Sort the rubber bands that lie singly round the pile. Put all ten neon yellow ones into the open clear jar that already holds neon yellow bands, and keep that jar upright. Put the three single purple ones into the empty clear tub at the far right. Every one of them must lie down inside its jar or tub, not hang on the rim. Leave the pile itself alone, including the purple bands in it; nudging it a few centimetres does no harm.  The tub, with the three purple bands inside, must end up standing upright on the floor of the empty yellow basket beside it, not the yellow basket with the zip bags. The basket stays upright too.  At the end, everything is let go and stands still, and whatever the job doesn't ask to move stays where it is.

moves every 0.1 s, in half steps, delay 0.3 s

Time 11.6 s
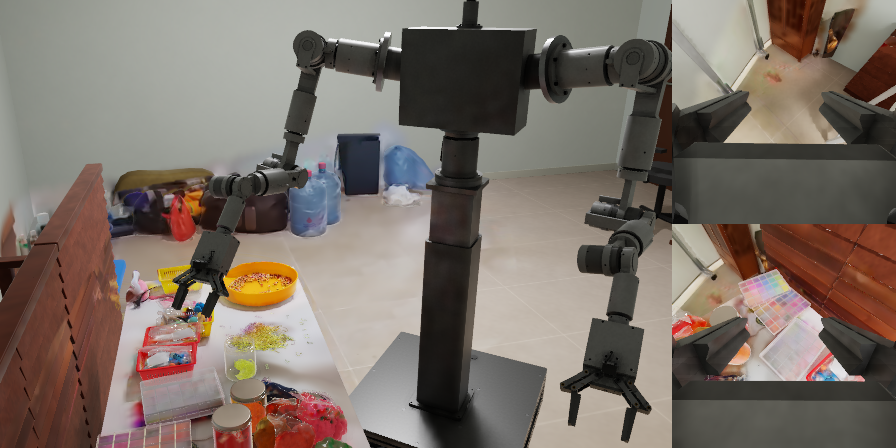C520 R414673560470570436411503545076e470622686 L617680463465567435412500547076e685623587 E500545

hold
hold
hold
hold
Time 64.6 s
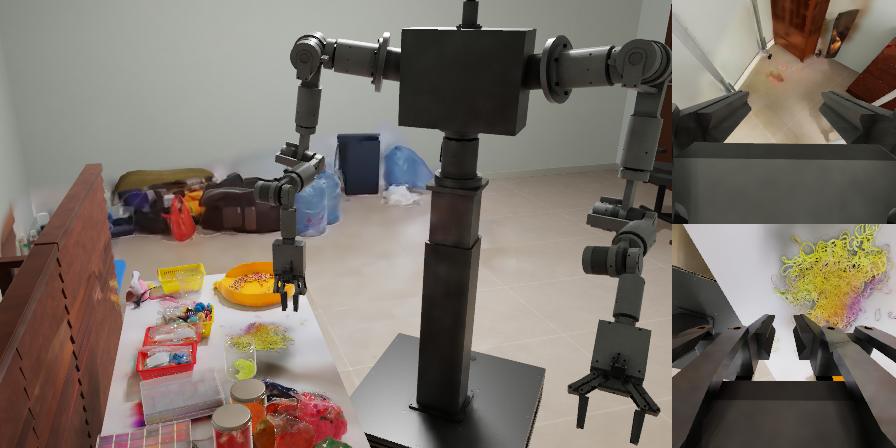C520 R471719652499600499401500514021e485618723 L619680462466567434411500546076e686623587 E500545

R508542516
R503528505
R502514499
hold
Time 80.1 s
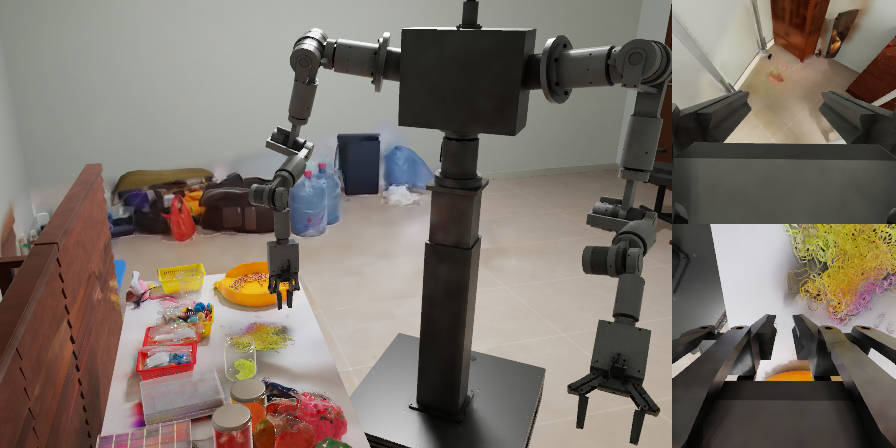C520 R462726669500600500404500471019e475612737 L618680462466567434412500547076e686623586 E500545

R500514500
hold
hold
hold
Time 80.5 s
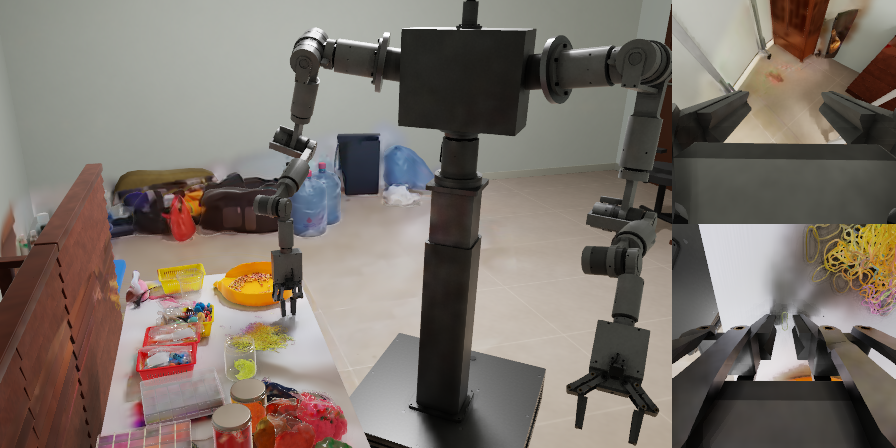C520 R463731671500600500404500472019e477612738 L618680462466567434412500547076e685623586 E500545

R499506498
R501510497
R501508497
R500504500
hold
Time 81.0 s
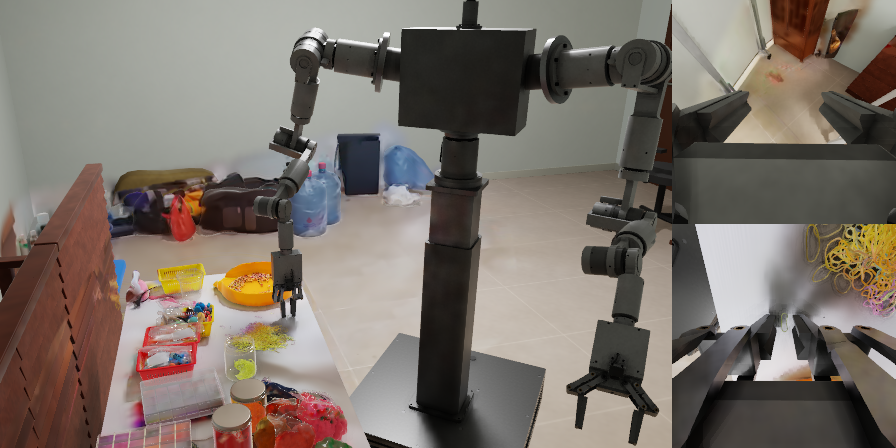C520 R463733670500600500404500472019e477612738 L618680462466567434412500547076e685623586 E500545

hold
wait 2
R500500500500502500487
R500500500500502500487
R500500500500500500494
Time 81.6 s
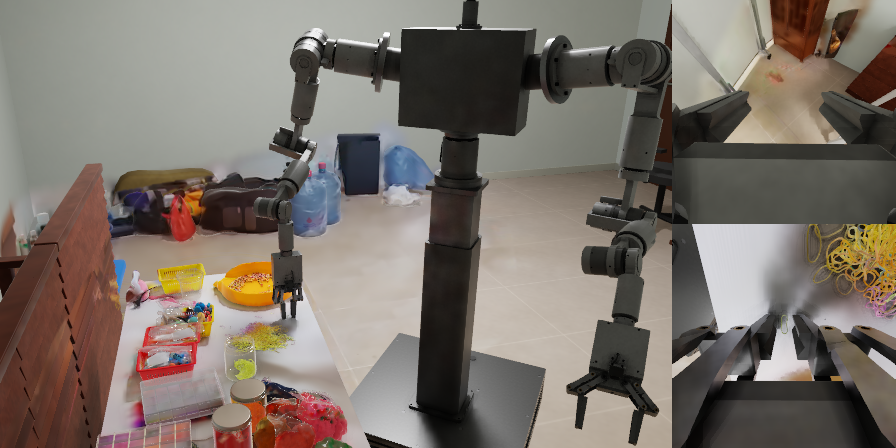C520 R463733670500600500404500472019e477612738 L618680462466567434412500547076e685623586 E500545

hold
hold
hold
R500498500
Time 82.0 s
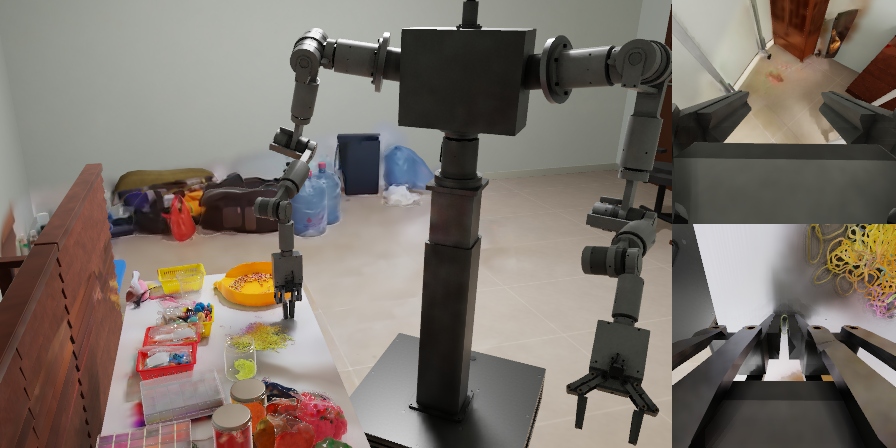C520 R463733670500600500404500472007e477612738 L618680462466567434412500547076e685623586 E500545

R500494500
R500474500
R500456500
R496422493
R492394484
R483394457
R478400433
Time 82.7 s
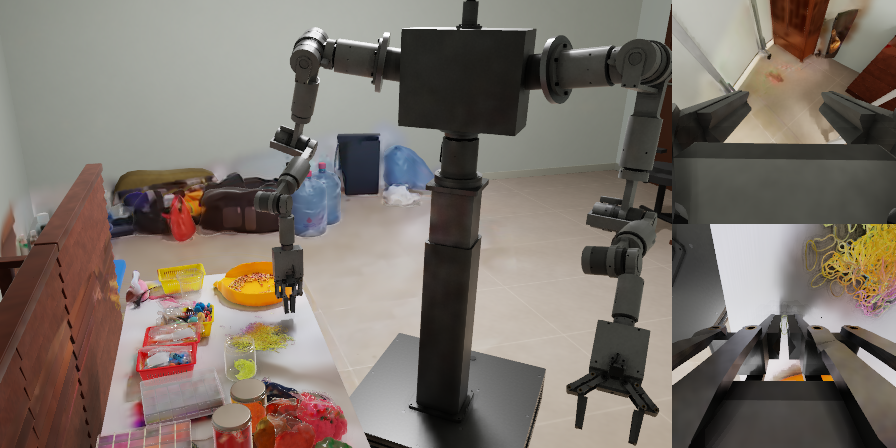C520 R464722669500600500404500472007e476612738 L618680462466567434412500547076e685623586 E500545

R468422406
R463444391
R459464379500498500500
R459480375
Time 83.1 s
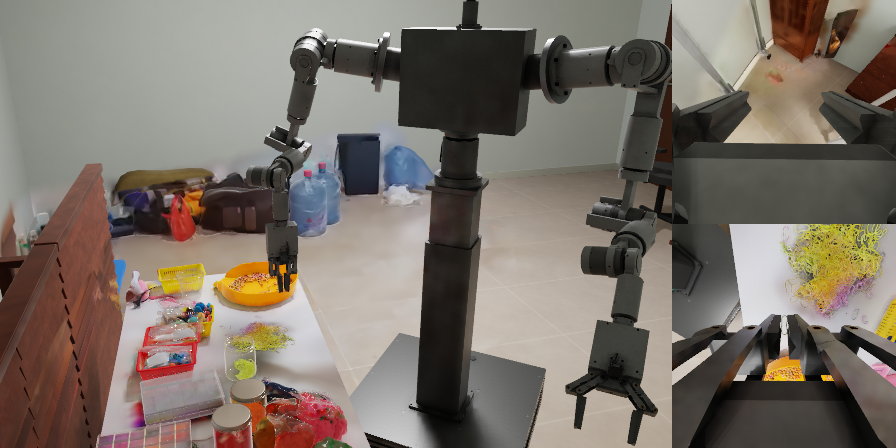C520 R459702657500600500404500472007e470614730 L618680462465567435412500547076e685623586 E500545

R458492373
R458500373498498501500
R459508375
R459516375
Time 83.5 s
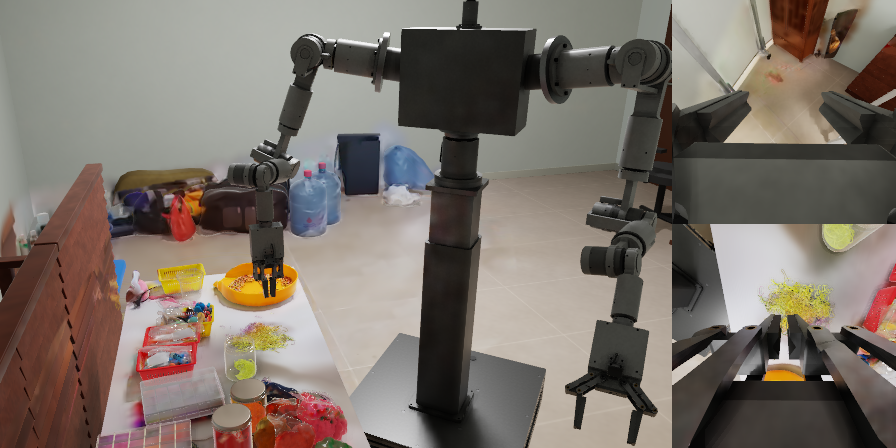C520 R449697627501600500404501471007e461620701 L618680462465567435412500547076e685623586 E500545

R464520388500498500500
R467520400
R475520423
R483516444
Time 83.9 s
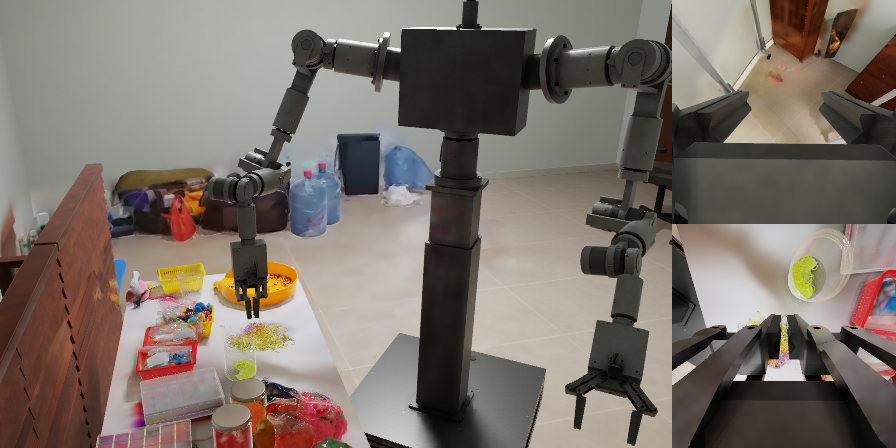C520 R442701605501600500405501470007e457619680 L618680462465567435412500547076e685623586 E500545

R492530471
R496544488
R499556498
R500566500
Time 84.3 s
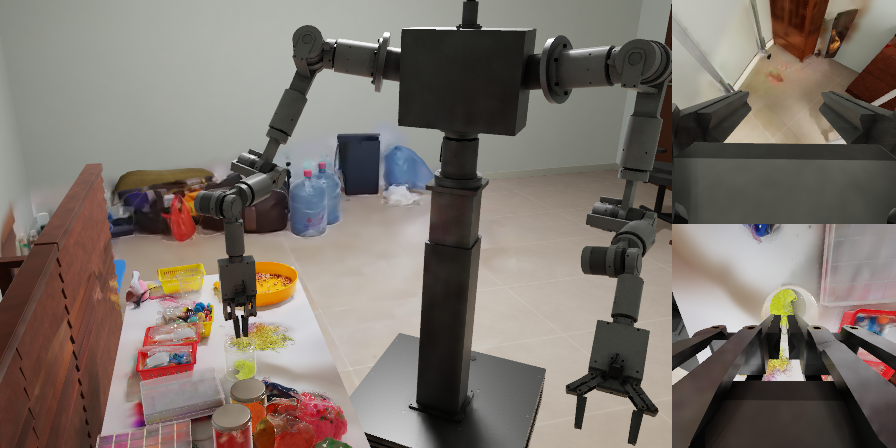C520 R437706592500600500405500470007e456616666 L618680462466567434412500547076e685623586 E500545

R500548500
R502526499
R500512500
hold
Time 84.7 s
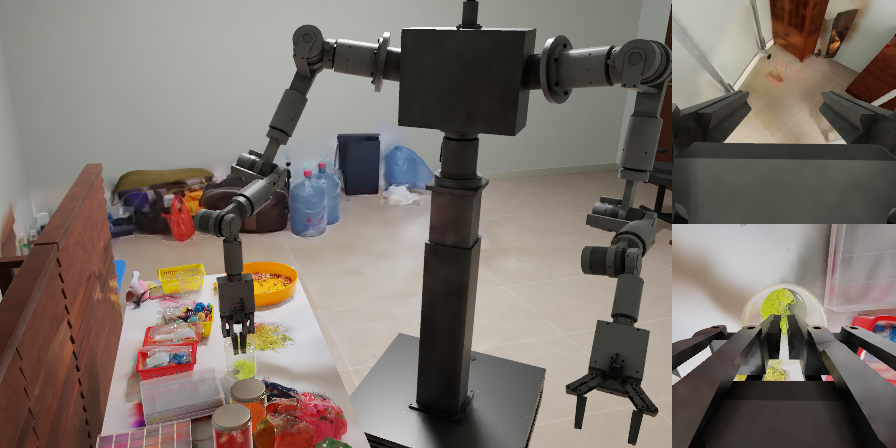C520 R437719593500600500404500470007e457615664 L618680462466567434412500547076e685623586 E500545

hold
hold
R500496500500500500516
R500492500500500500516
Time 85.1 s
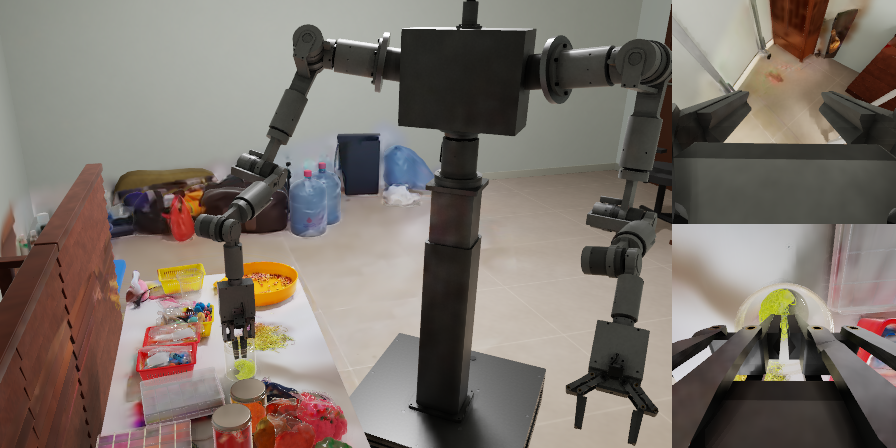C520 R437720593500600500405500470007e457615664 L618680462466567434412500547076e685623586 E500545

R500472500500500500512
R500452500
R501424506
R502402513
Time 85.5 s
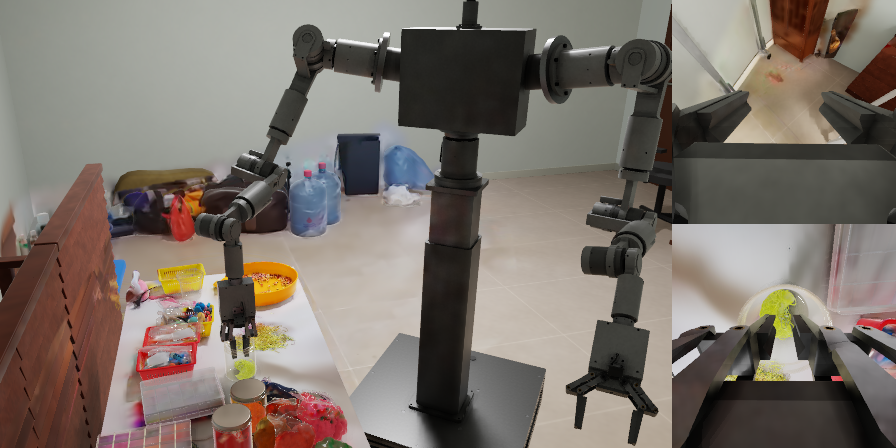C520 R437717592500600500405500470021e456615664 L618680462466567434412500547076e685623586 E500545

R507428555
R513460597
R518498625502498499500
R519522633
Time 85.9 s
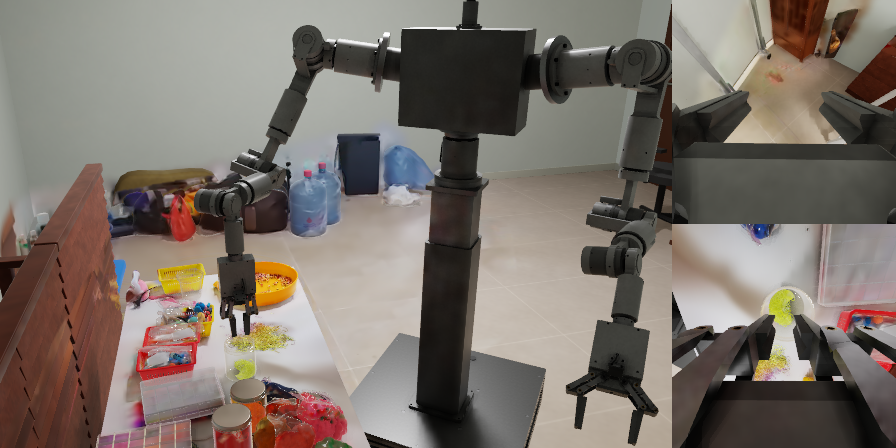C520 R438699596500600499405499469021e456617672 L619680462466567434411500547076e685623586 E500545

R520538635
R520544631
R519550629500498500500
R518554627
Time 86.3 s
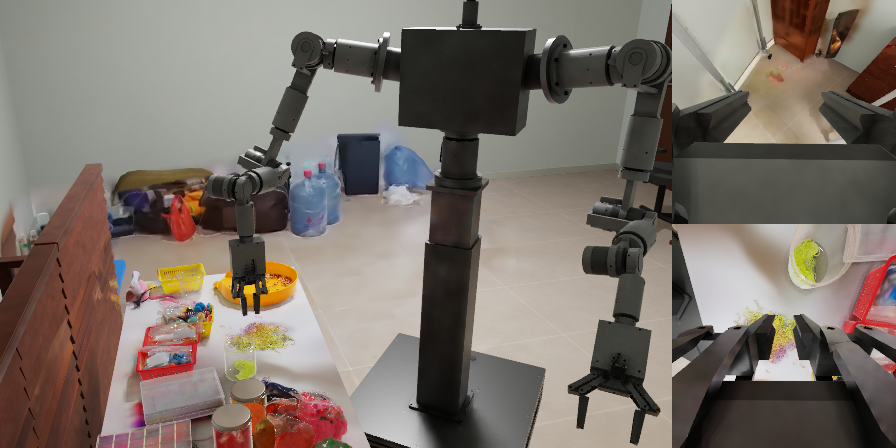C520 R442702623500600500405500468021e458619697 L619680462466567434411500546076e686623587 E500545

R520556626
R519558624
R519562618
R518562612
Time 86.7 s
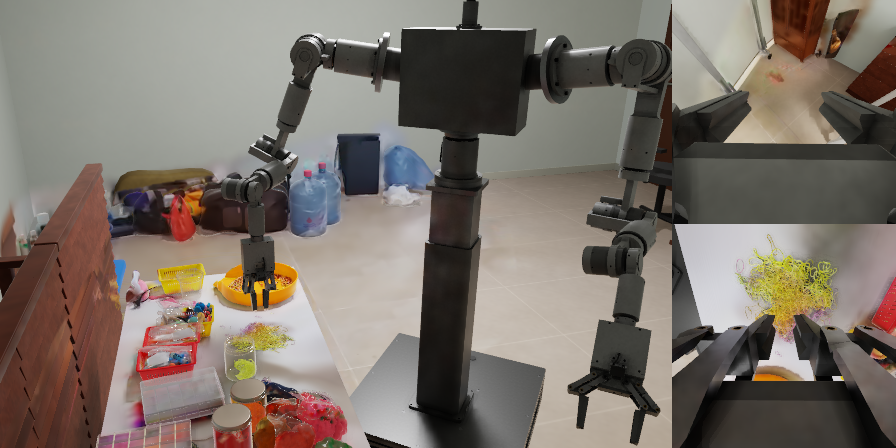C520 R446715653499600499406499467021e464615725 L619680462466567434411500546076e686623587 E500545

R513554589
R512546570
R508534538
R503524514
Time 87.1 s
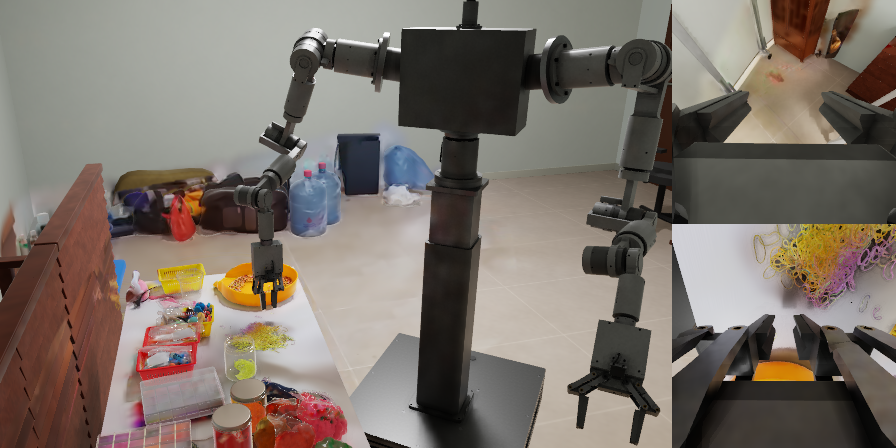C520 R449727674499600500406499467021e469610739 L619680462466567434411500546076e686623586 E500545

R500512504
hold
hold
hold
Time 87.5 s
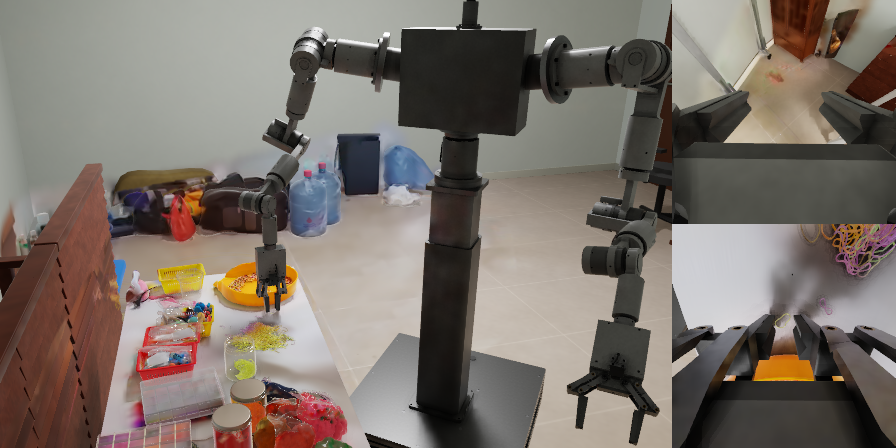C520 R450731679499600500405499467021e471608743 L618680462466567434411500547076e685623586 E500545

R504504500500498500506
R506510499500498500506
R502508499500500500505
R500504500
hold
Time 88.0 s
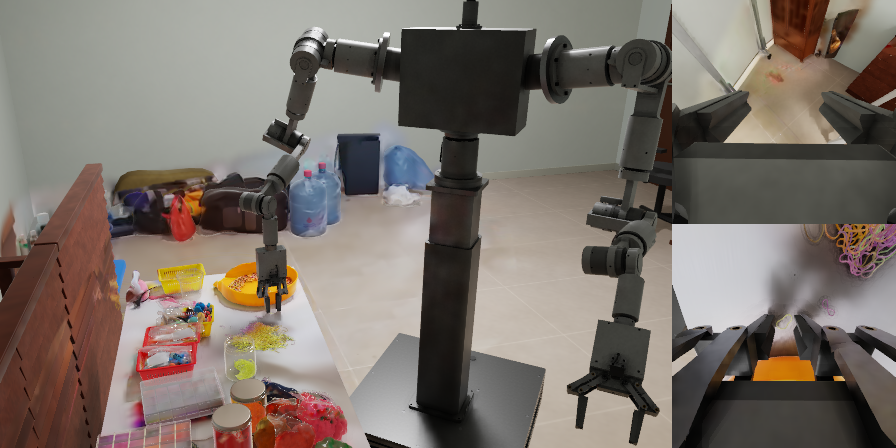C520 R451732678500600500406500467025e471609742 L618680462466567434411500547076e685623586 E500545

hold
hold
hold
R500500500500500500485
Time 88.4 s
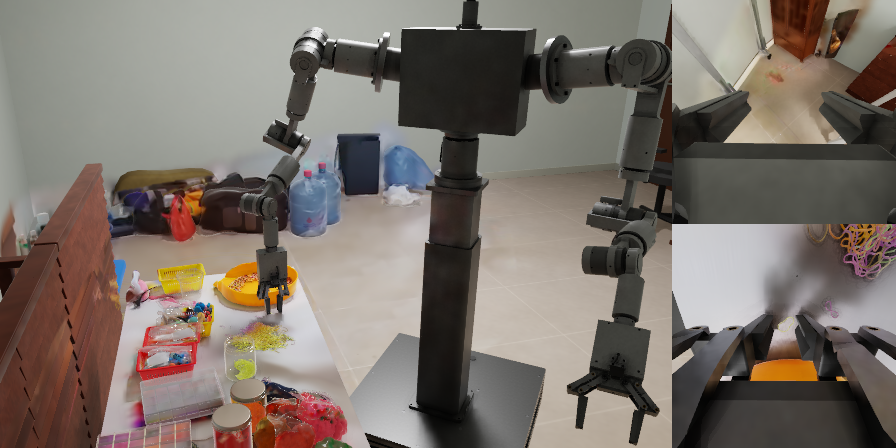C520 R451733678500600500406500467026e471609742 L618680462466567434411500547076e685623586 E500545

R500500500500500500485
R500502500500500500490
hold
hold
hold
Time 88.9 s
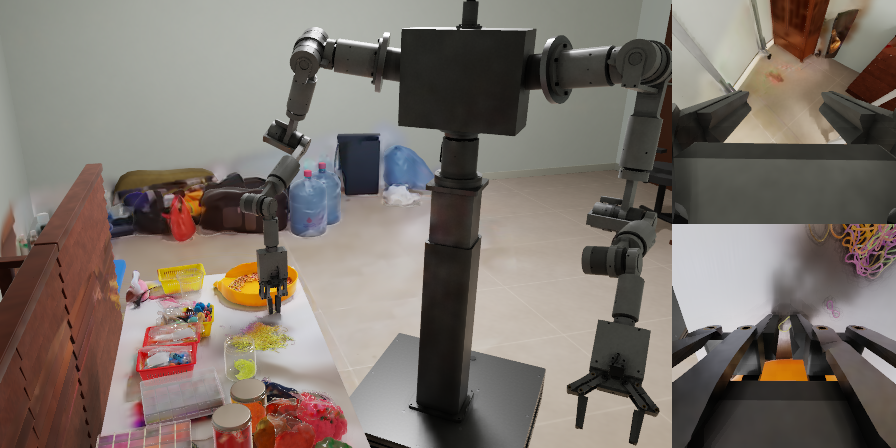C520 R451733679500600500406500467012e471609742 L618680462466567434411500547076e685623586 E500545

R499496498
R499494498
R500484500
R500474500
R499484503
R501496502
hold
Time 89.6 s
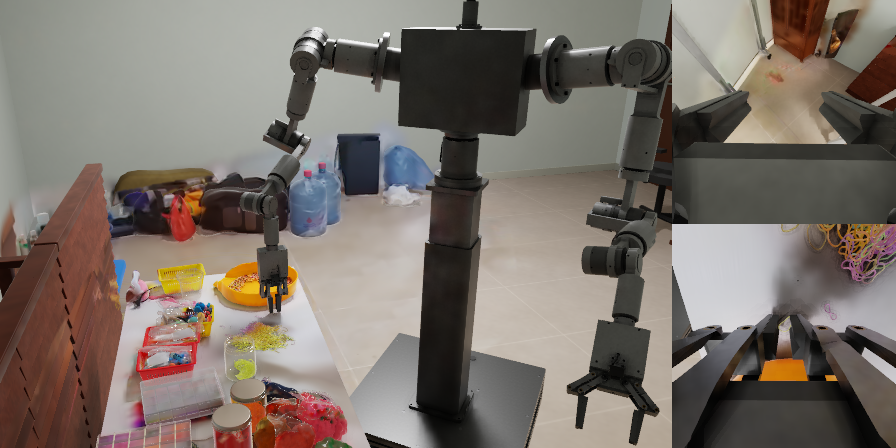C520 R452730678500600499406500467012e471608743 L618680462466567434411500547076e685623586 E500545

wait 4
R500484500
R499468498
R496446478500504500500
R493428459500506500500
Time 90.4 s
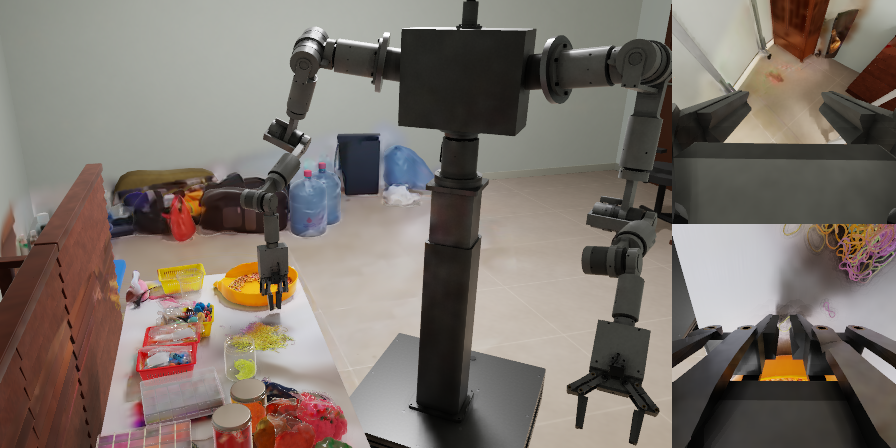C520 R452727678500600500406500467012e471608743 L618680462466567434411500547076e685623586 E500545

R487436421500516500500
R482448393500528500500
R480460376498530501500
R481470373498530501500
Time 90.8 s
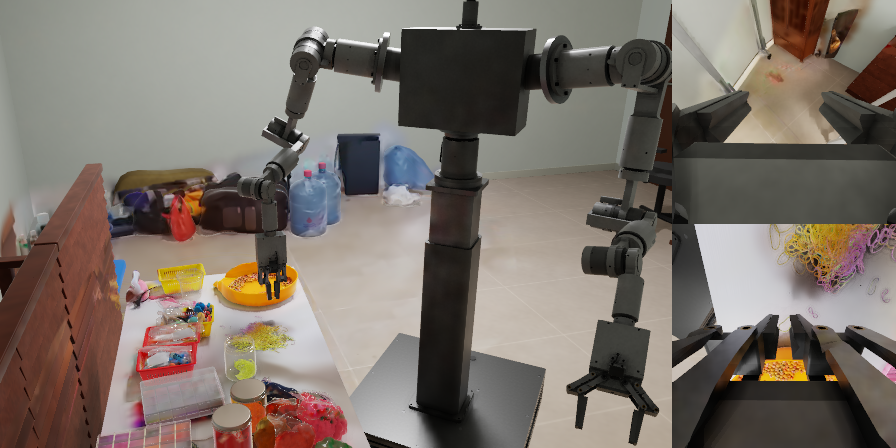C520 R450715670500600501403500475012e469610738 L618680462466567434412500547076e685623586 E500545

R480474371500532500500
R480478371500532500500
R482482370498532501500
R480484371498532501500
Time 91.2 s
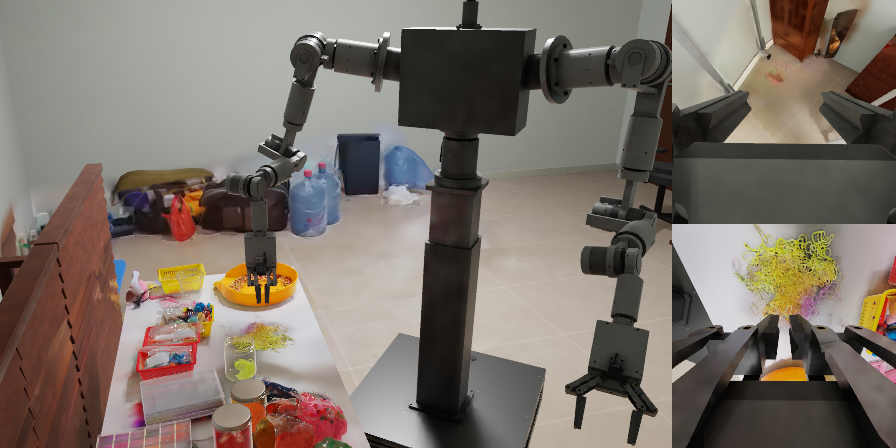C520 R445708644500600500400500500011e468619715 L618680462465567435412500547076e685623586 E500545

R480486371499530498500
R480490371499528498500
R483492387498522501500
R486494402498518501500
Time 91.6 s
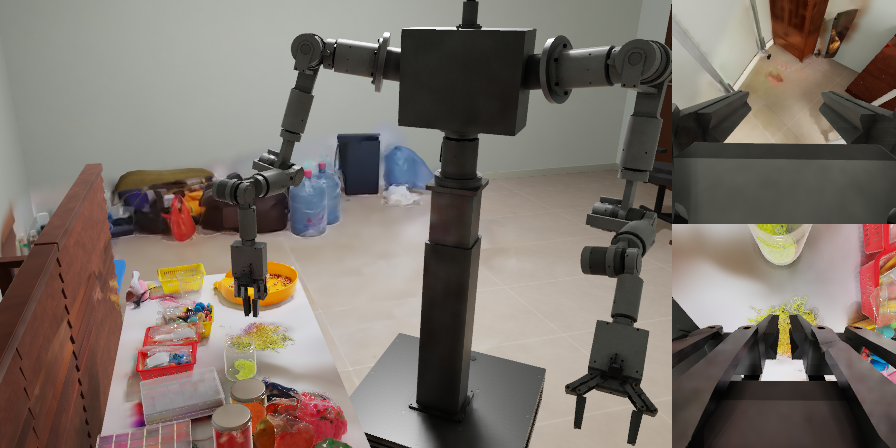C520 R440705613500600500404500528011e466621685 L618680462465567435412500547076e685623586 E500545

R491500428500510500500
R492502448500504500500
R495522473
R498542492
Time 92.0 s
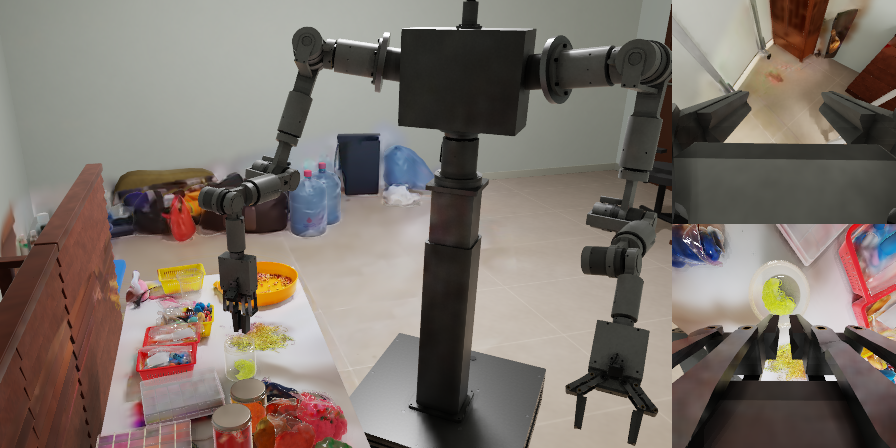C520 R438704595500600500408500538011e465618667 L618680462466567434412500547076e685623586 E500545

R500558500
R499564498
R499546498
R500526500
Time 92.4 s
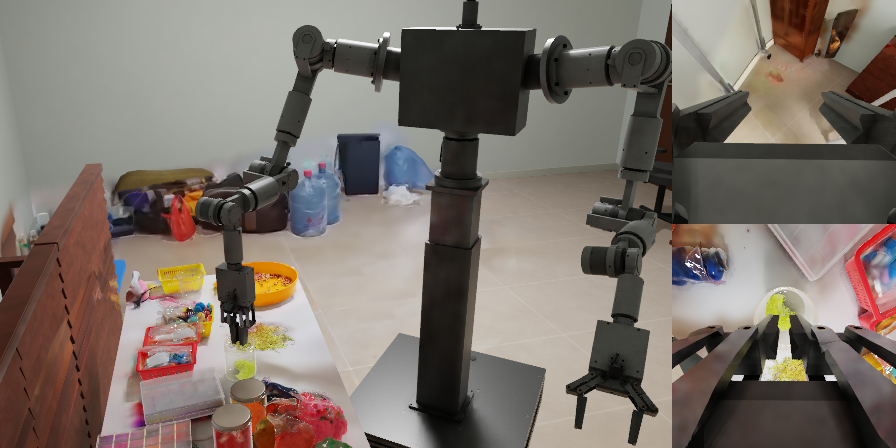C520 R437715593500600500408500539011e464616662 L618680462466567434412500547076e685623586 E500545

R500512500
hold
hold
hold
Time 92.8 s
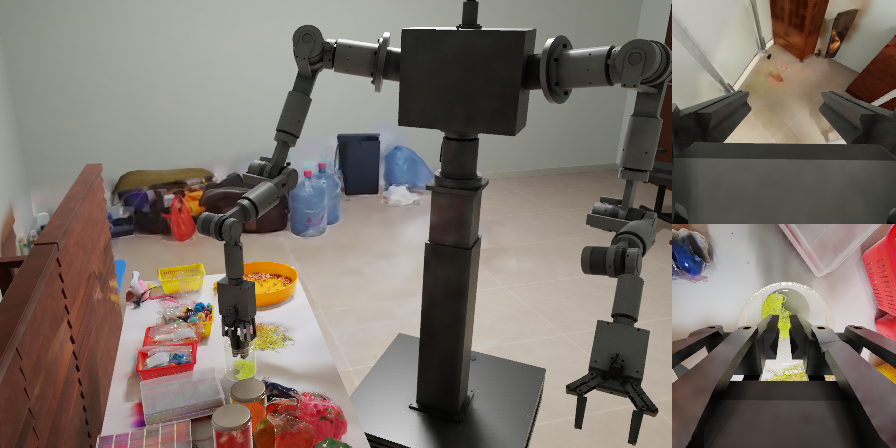C520 R437720593500600500408500539011e464616662 L618680462466567434412500547076e685623586 E500545

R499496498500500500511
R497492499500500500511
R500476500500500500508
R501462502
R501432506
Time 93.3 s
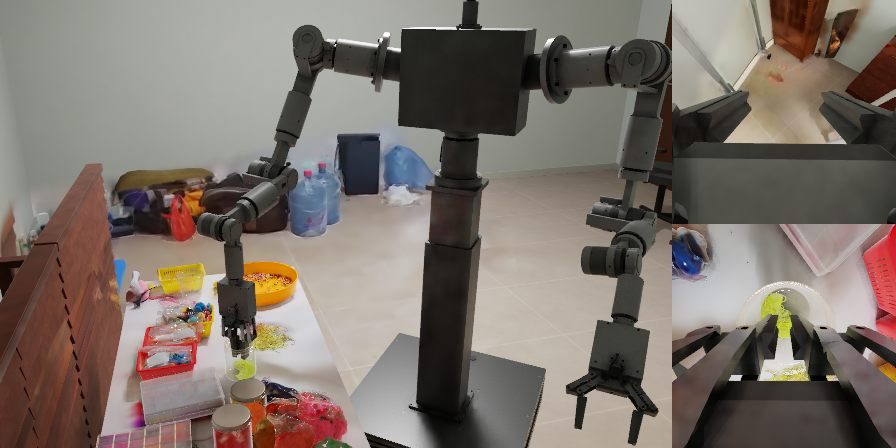C520 R437718593500600500408500539020e464616662 L618680462466567434412500547076e685623586 E500545

R502402513
R507424555
R514456594
R518500621
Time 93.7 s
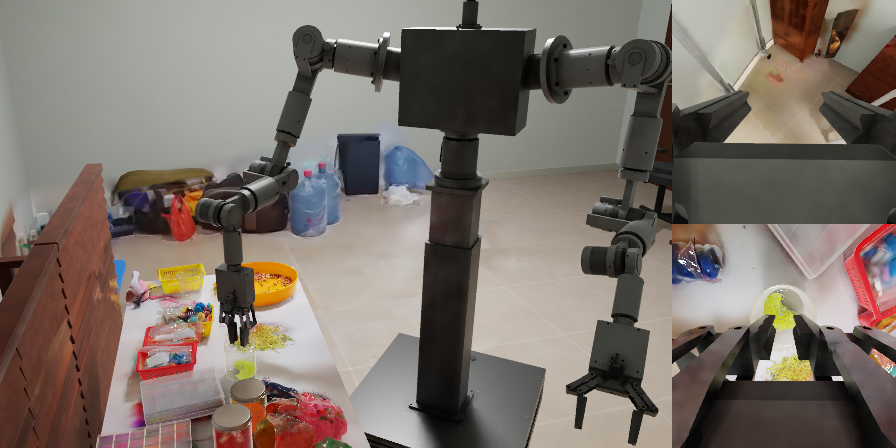C520 R437702595500600499408500539020e465618669 L618680462466567434412500547076e685623586 E500545

R516530631
R518552632
R517562623
R517572615
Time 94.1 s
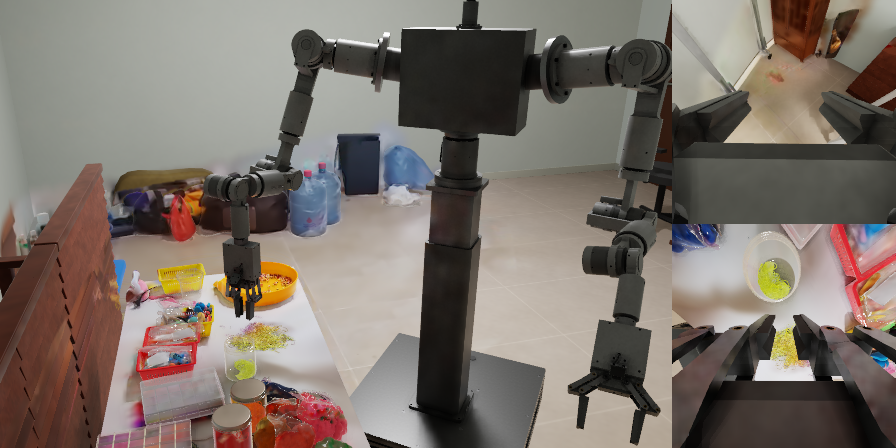C520 R440701617500600500408500538020e468621685 L619680462466567434411500546076e686623587 E500545

R515576606
R512568579
R508562556
R505546529
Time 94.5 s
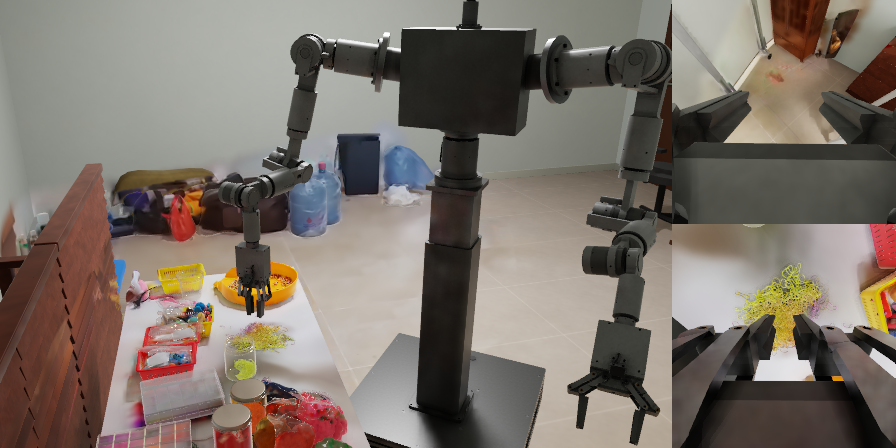C520 R443716640499600500408499538020e474622707 L619680462466567434411500546076e686623586 E500545

R503530510
R501514502
hold
hold
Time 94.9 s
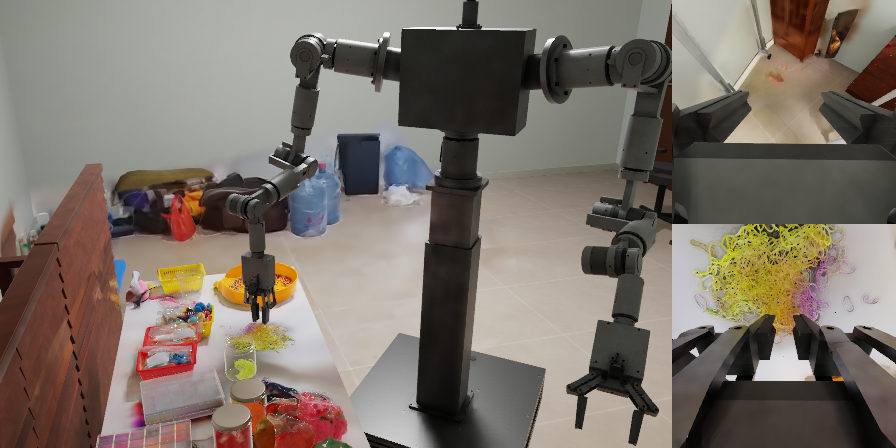C520 R444726649500600500408499539020e477621714 L618680462466567434412500547076e685623586 E500545

hold
R503502501500500500507
R504504500500500500507
R506502499500500500505
R502504499
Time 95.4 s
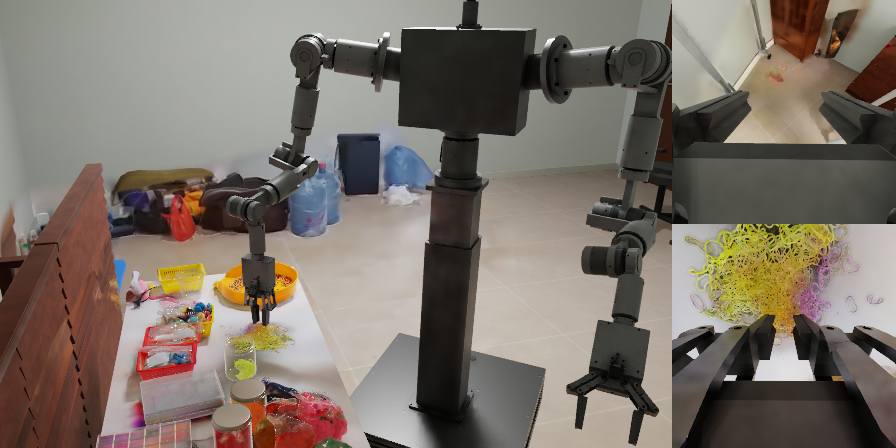C520 R444726649500600500408500539022e477621714 L618680462466567434412500547076e685623586 E500545

R500506500
R500504500
R500504500
R500506500
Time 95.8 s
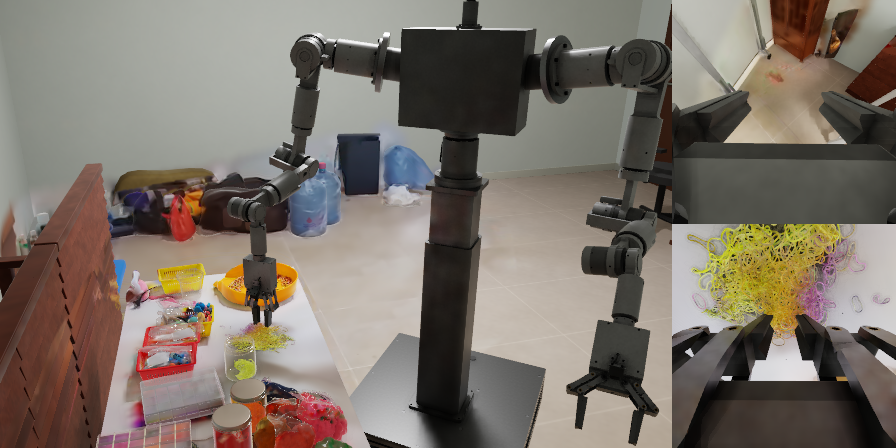C520 R445727648500600500408500539026e478621714 L618680462466567434412500547076e685623586 E500545

R500504500
R500504500
R500504500
R500504500
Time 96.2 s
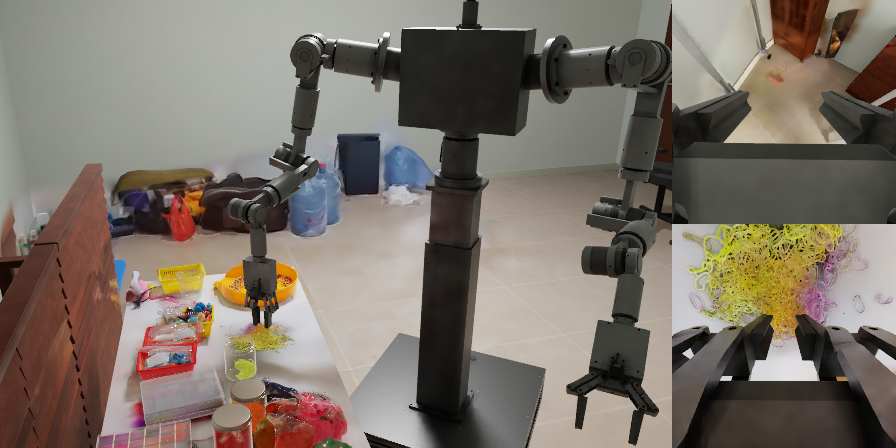C520 R445728648500600500408500539026e478621714 L618680462466567434412500547076e685623586 E500545

hold
R502504499
R500504500
R500504500
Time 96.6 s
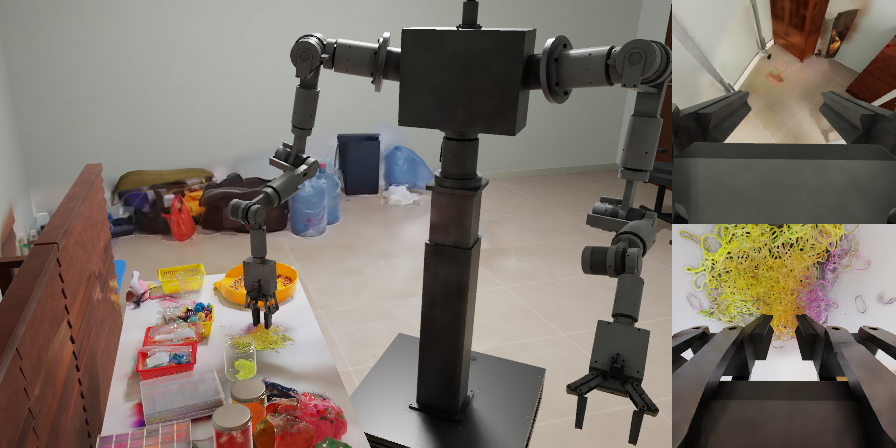C520 R445729648500600500408500539026e478621714 L618680462466567434412500547076e685623586 E500545

hold
R500504500
R500504500
R500504500
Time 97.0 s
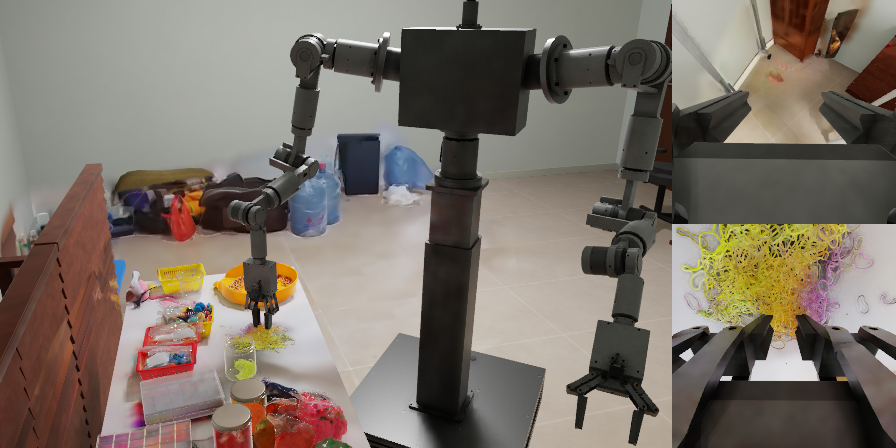C520 R445730648500600500408500539026e478621713 L618680462466567434412500547076e685623586 E500545

hold
hold
hold
R500498500
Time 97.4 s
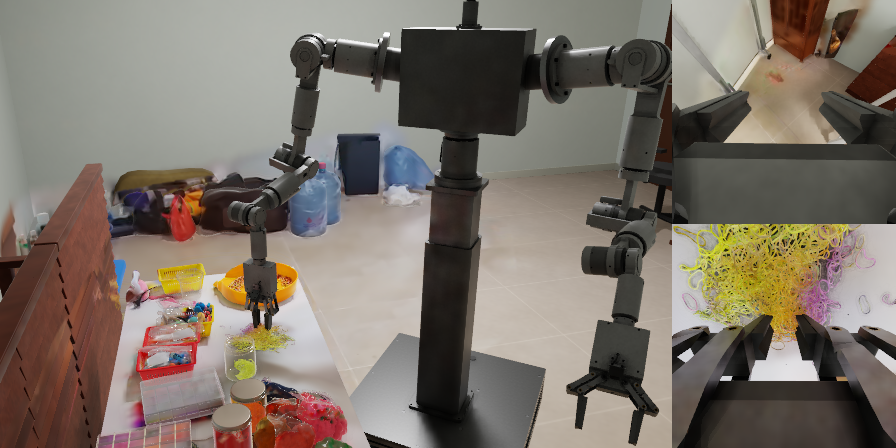C520 R445730648500600500408500539026e478621713 L618680462466567434412500547076e685623586 E500545

R501496502
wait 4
R500500500500500500482
R500500500500500500482
R502500499500500500489
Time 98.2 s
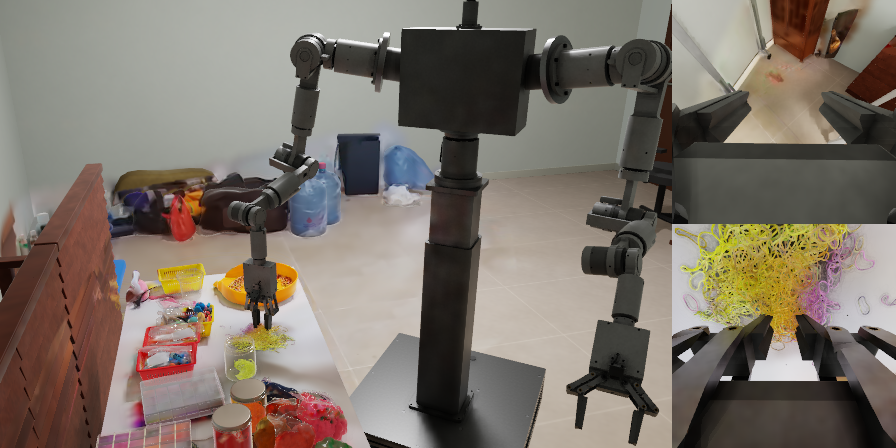C520 R445730648500600500408500539026e478621713 L618680462466567434412500547076e685623586 E500545

hold
hold
hold
hold
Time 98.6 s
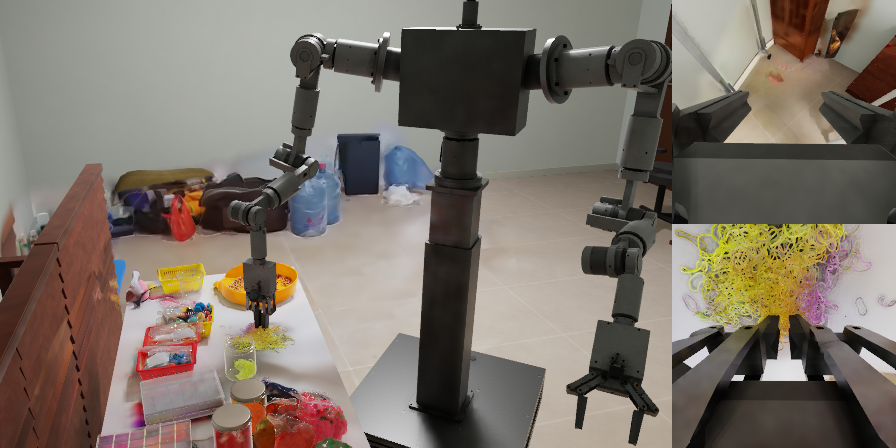C520 R445730648499600500408499539010e478621713 L618680462466567434412500547076e685623586 E500545

hold
R500498500
R500494500
R500480500
R499468498
R498482501
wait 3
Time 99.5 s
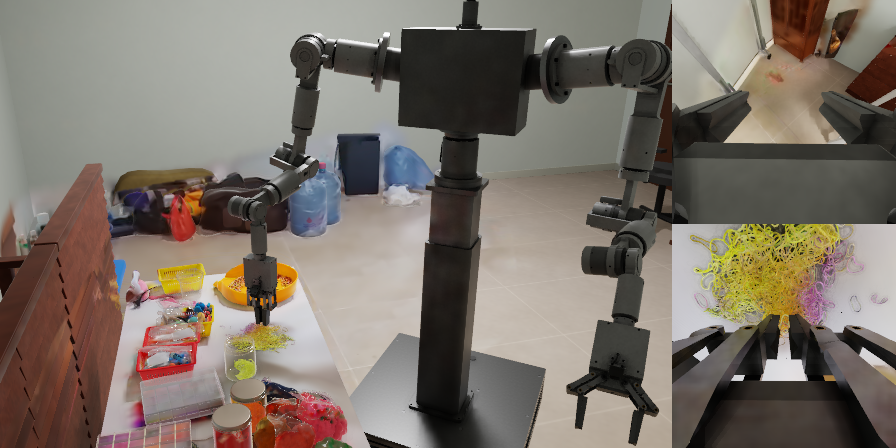C520 R445726648500600500408500539010e478621714 L618680462466567434412500547076e685623586 E500545

hold
R499484498
R500468500
R498436487
R496410475500504500500
R490416436500512500500
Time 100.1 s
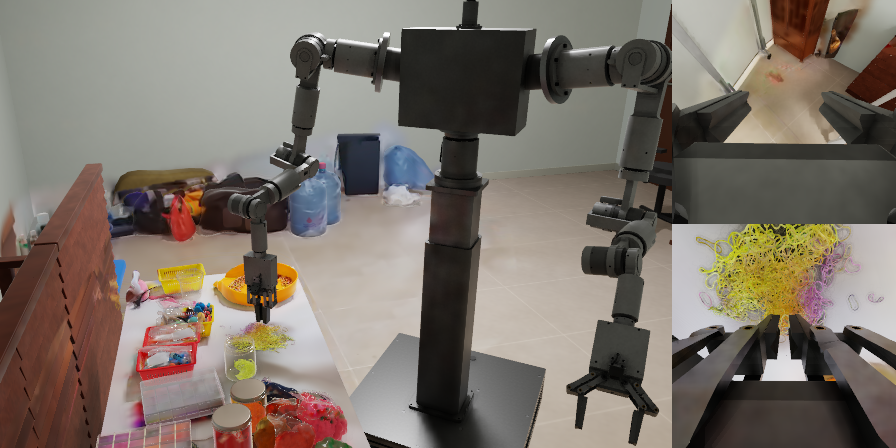C520 R446722648500600500408500539010e478621714 L618680462466567434412500547076e685623586 E500545

R486432404500518500500
R482452384498522501500
R480472376498524501500
R479486374500524500500
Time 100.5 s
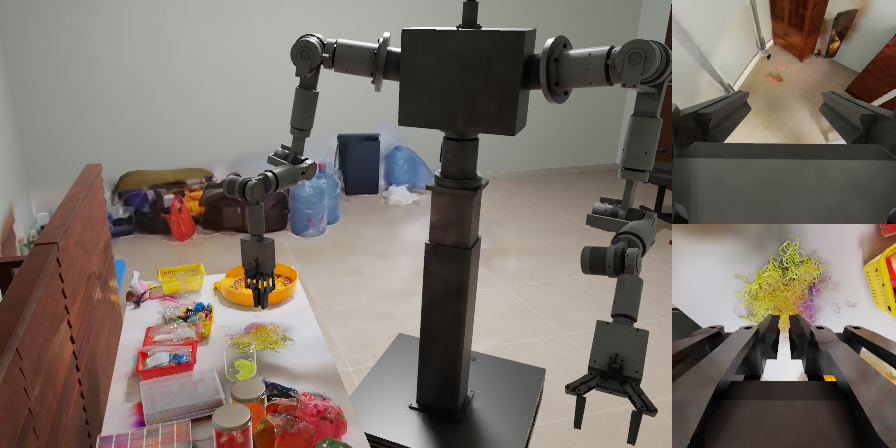C520 R445705637501600500412500547010e475622704 L617680462465567435412500547076e685623586 E500545

R481496373500524500500
R483502387498518501500
R486506402498514501500
R488510428500510500500
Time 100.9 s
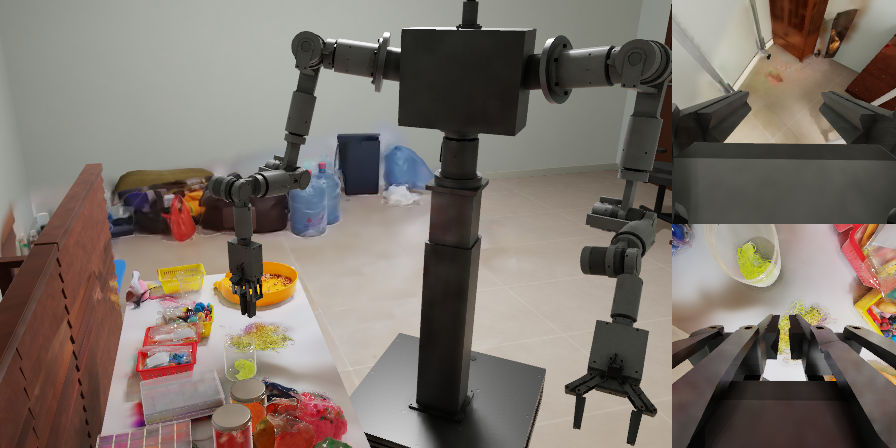C520 R439702608500600500424500564010e471620677 L618680462465567435412500547076e685623586 E500545

R491510446
R495528473
R500500500
R500500500
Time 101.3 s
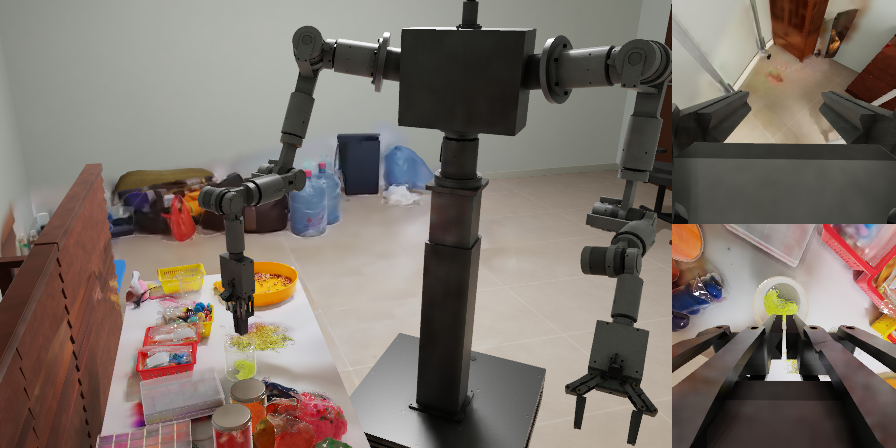C520 R438704594501600500427500569003e470617664 L618680462465567435412500547076e685623586 E500545

R499512494
R501504497
hold
hold
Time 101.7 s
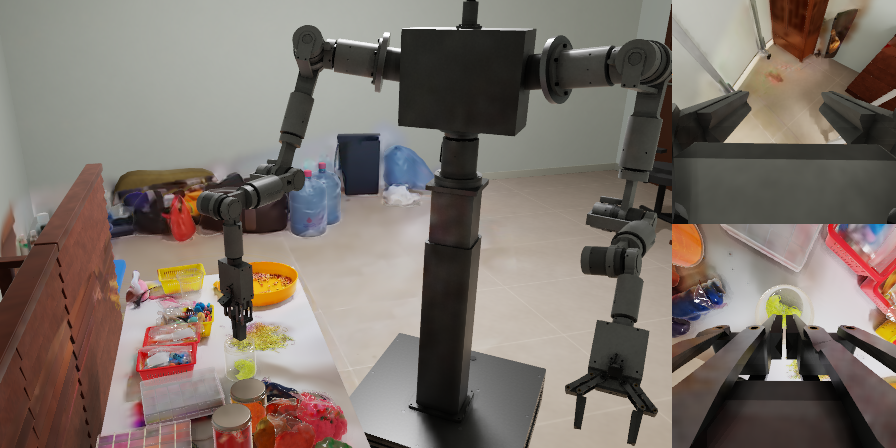C520 R438707594501600500427500569003e469617662 L618680462465567435412500547076e685623586 E500545

hold
R500496513500516500524
R502492526500530500524
R504488530500554500516
R505486529500578500500
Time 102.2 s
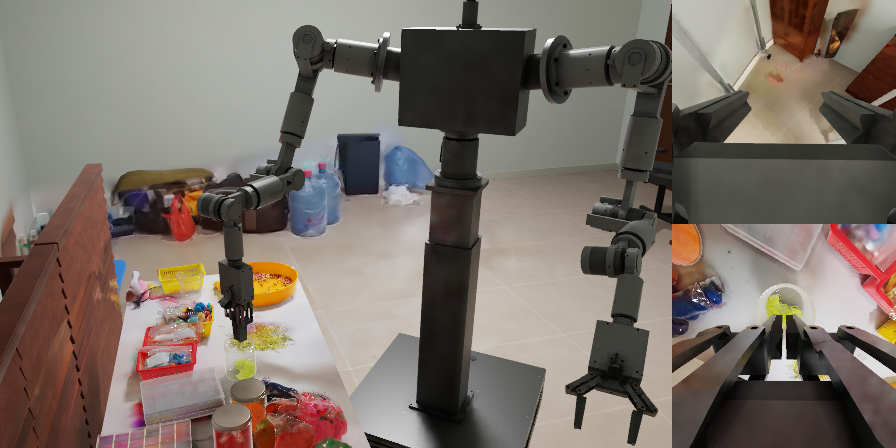C520 R437706594500600500431500573011e470617662 L618680462466567435412500547076e685623586 E500545

R506486526500582500500
R505488524500580500500
R506490521500580500500
R506490521500582500500
